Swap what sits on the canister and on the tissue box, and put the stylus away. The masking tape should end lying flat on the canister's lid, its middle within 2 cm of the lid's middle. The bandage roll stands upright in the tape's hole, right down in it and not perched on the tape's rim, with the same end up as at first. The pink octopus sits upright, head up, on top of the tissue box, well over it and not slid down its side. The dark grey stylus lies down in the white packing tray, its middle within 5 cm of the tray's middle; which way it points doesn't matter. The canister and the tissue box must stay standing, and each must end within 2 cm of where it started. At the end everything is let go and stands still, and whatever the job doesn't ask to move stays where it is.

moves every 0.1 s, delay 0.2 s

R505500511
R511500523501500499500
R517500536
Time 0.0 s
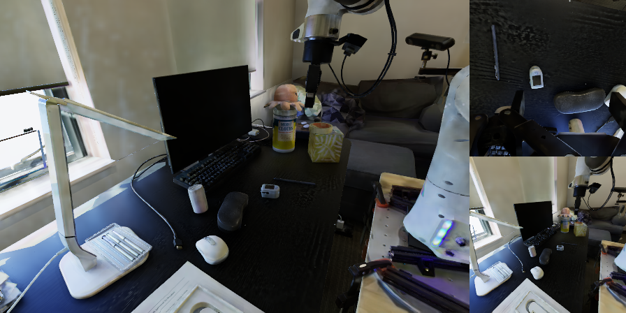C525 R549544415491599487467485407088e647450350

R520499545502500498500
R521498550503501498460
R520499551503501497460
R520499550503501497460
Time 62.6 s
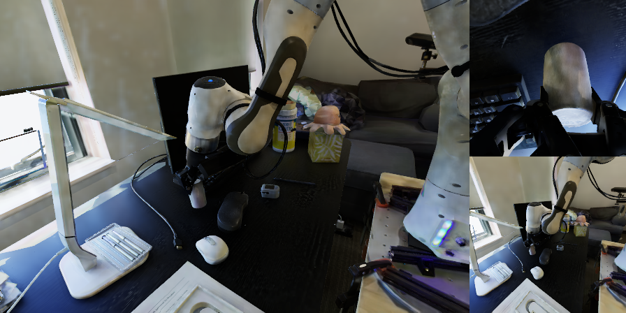C525 R463599410477595521430498429042e565465379

R528468528
R528473529
R527475529
R526476529
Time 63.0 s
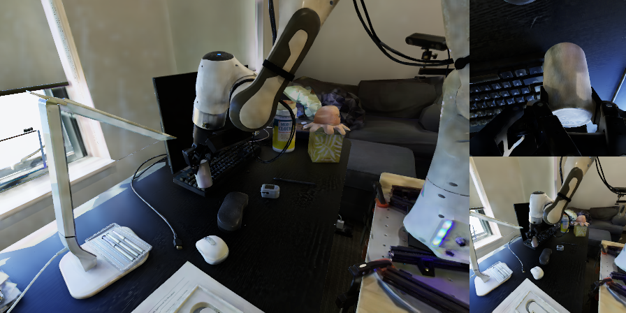C525 R469589418477595521430499429042e574459380

R526475529
R525475529
R525475530
R525476530
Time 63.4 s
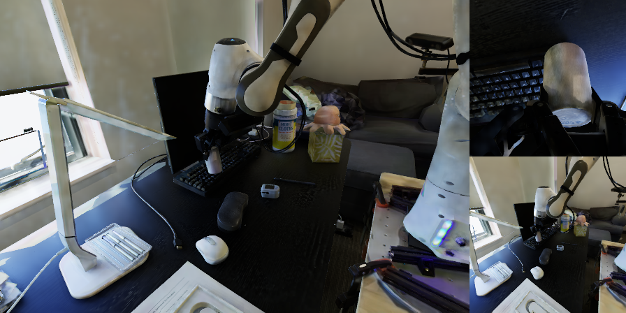C525 R478581429477595521430499429042e582454381

R525476531
R525477531
R525477531
R525477531
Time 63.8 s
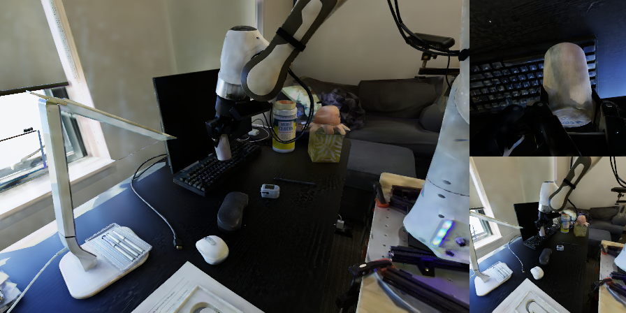C525 R485574439477595521430499429042e588451380

R525477531
R525477532
R525477533
R525478534
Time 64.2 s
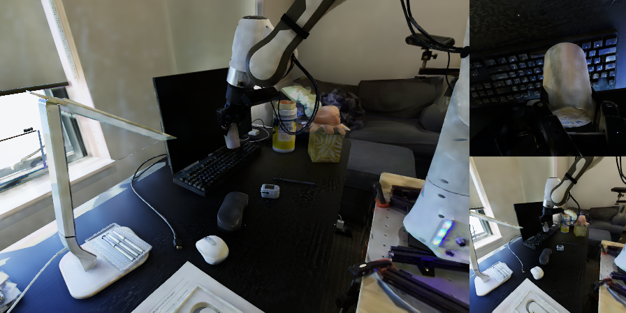C525 R493568448477595521430499429042e593449379

R525478535
R525478536
R524478536
R523477537
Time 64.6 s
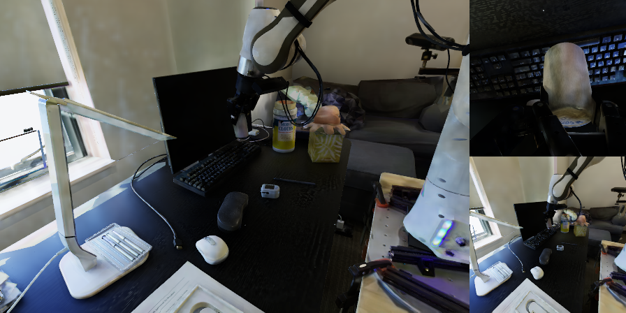C525 R500563457477595521430499429042e597448379

R522477539
R522477540
R521477541
R521478541
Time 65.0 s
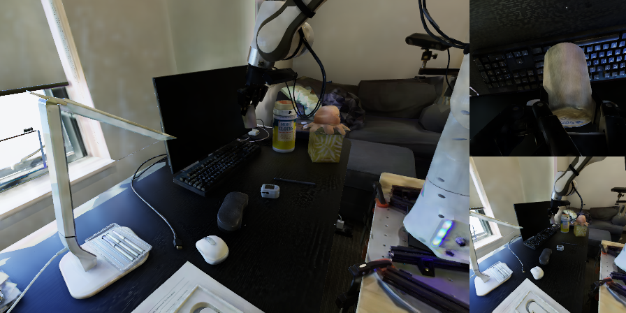C525 R510557468477595521430499429042e601447378

R521478541
R522478541
R522479542
R522479542
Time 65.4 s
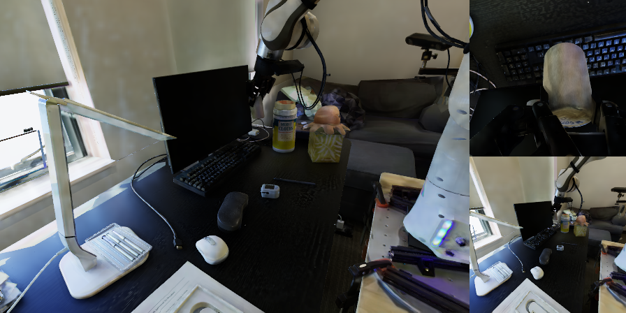C525 R518551478477595521430499429042e603447379

R522479543
R522480543
R522482545
R522484546
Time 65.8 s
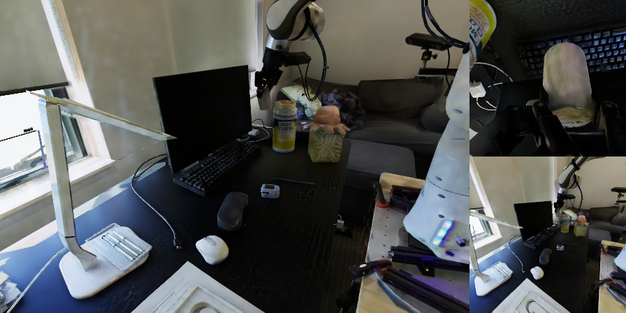C525 R526545488477595521430499429042e604447380

R521486548
R520488549
R520490551
R520491552
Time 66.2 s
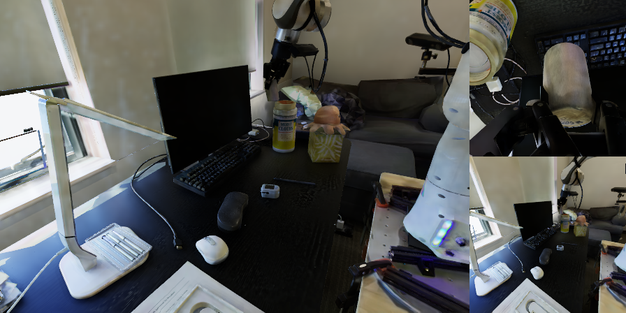C525 R534540496477595521430499428042e605447382

R521492553
R522493553
R523495553
R523497553
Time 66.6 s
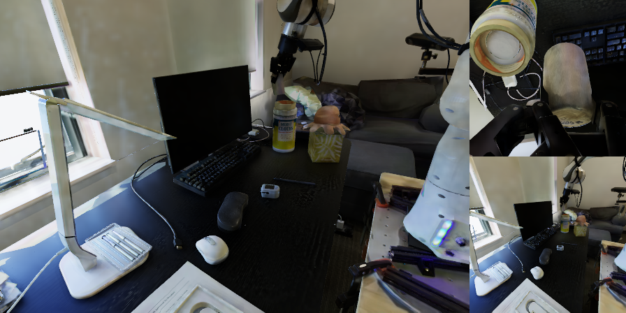C525 R542536508476595521430499428042e605449387

R522503551
R519508548
R513511541
R507516531
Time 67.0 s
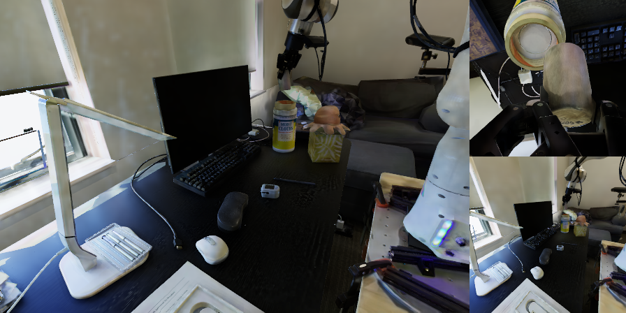C525 R550535519476595521430499428042e604451393

R502519523
R499519517
R499515516
R499513516
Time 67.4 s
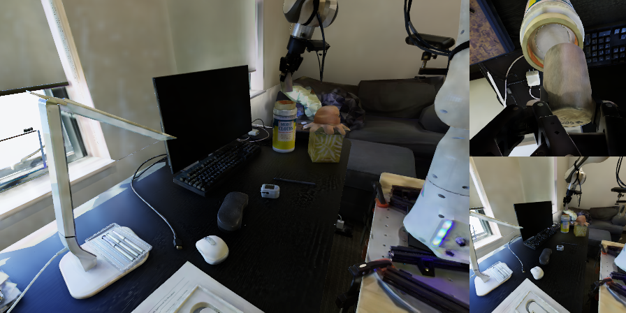C525 R552539523477595520430498428042e602453397

R499512516
R499513515
R499514515
R500515514
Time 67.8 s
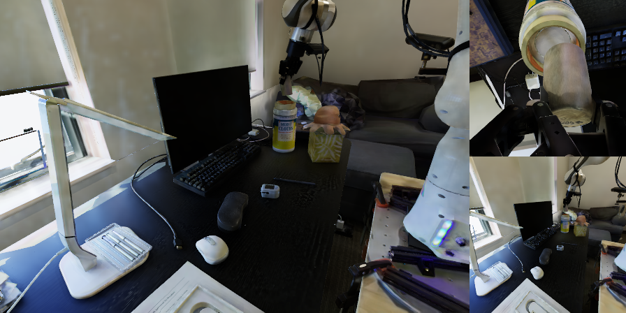C525 R552542523477595520430498428042e602454398

R500514513
R500511512
R500508512
R500506512
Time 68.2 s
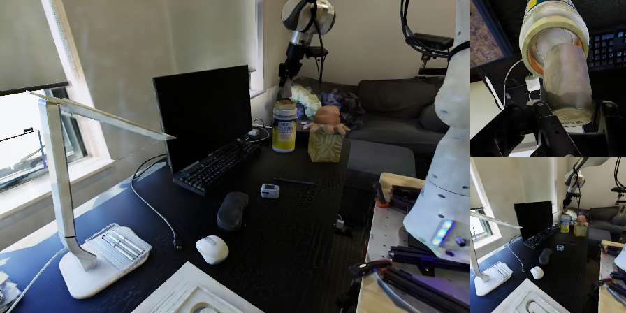C525 R552544524477595520430498428042e601454399

R500505512
R500505511
R499503509
R499501507
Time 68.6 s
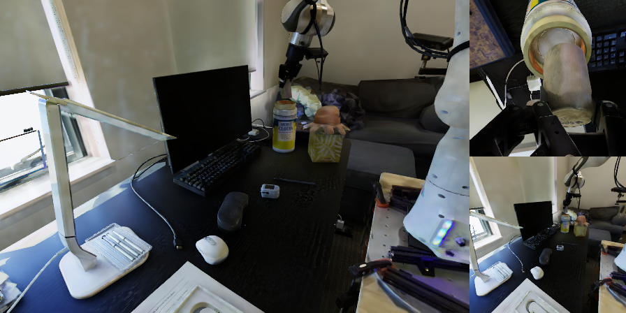C525 R552545525477595521430499429042e601455400

R498499505
R498498502
R499498499
R499499498
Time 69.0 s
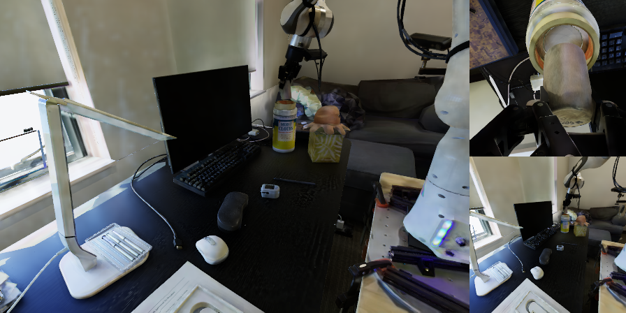C525 R552546527478595522430500429042e600456401

R500499497
R501500497
R501500497
R501500497
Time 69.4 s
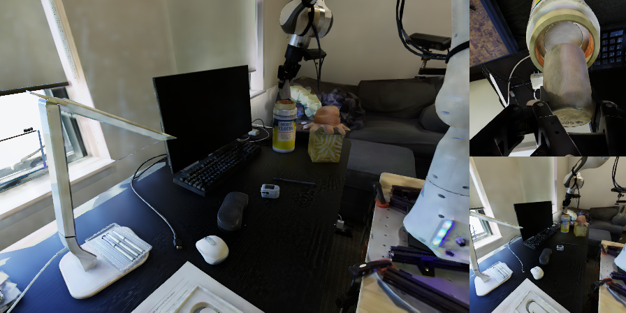C525 R552546527478595522430500429042e600456401

R501500497
R500499498
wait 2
R500505499
R500512499
R500512499
R500516499
R500517500
R500517502
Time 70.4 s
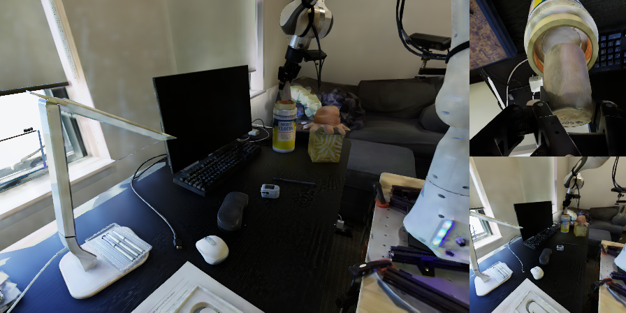C525 R552548526478595520430499429042e600456402

R499514502
R499513503
R499512502
R499513502
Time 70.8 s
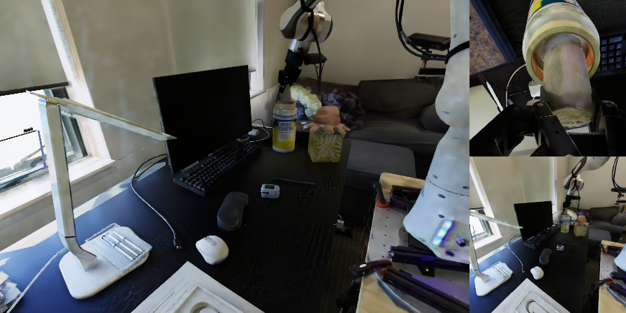C525 R552551526478596520429498430042e599457402

R499514502
R499512502
R498510502
R498507503503498500490
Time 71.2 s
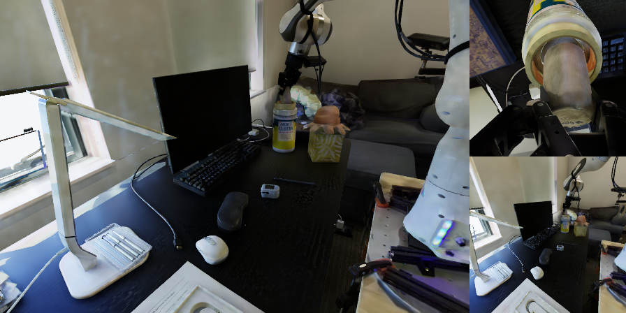C525 R553554526478596520429498430042e599457403

R498505503503498500490
R499505502
R499505502
R499504501
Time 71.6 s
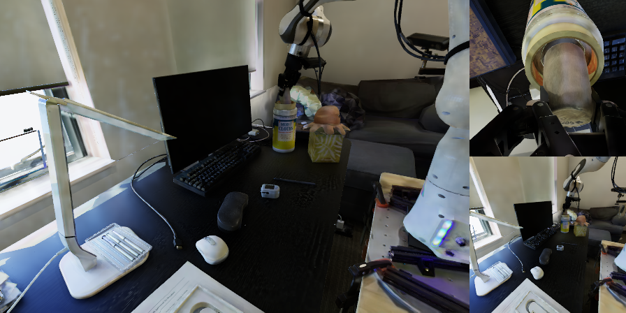C525 R552554526478595521429499430042e599457403

R499503500
R498501500
hold
hold
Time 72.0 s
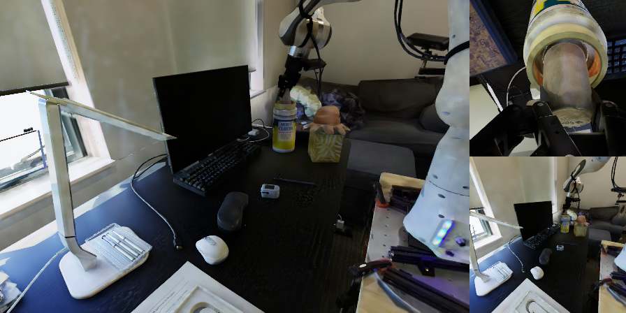C525 R552556526478595522430500429042e599457403

hold
hold
hold
R501499501499500500533
R501499501499500500533
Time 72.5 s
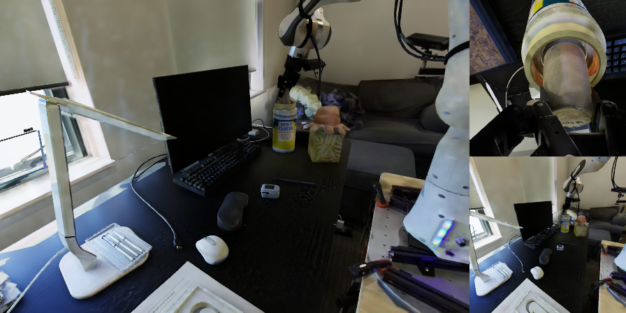C525 R552556526478595522430500429042e598457403

R501499501499500500533
R501499501499500500526
R501499500499500500514
R500500500
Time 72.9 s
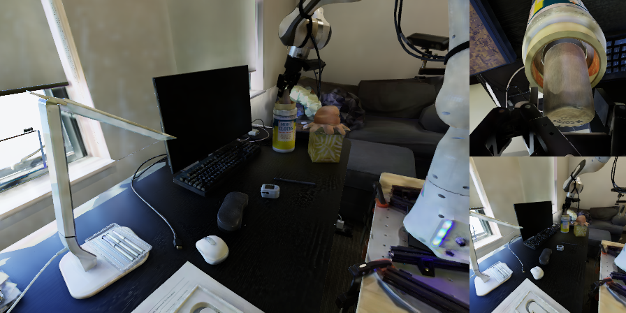C525 R552556526478595522430500429067e599457403

hold
hold
hold
hold
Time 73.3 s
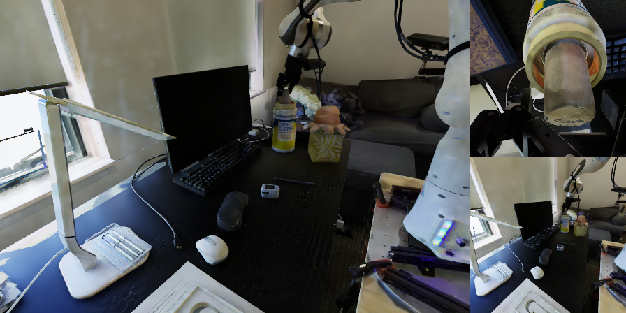C525 R552555526478595521430500429075e599457403

hold
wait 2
R500487501
R500473500
R500457496
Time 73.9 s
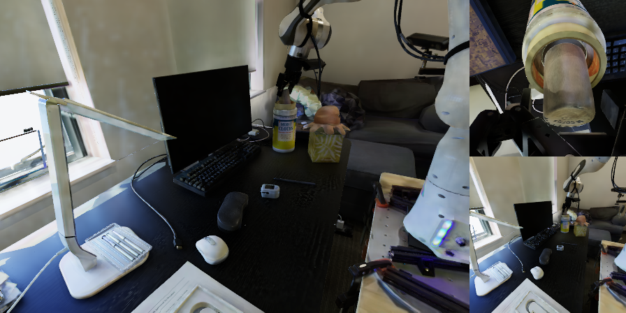C525 R552555526478595521430499429075e599457403

R502445491500499499500
R504451476500498497500
R506462463499498496500
R507480452499497494500
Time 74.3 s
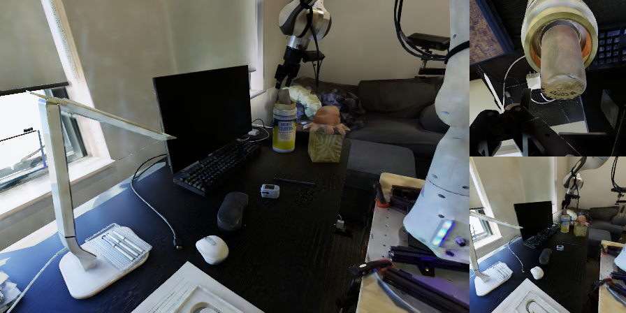C525 R550543526476595520432498427075e600456401

R505495444498497494500
R504506440498497493478
R505511438498496493478
R506513439498496493478
